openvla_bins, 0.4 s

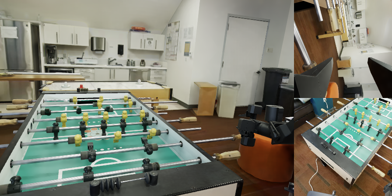R 446 114 964, -30 -11 95, 18 -98 -5, 52. Camera 489, 6 -97 -22

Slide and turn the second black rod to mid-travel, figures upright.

169 174 163 163 154 127 163
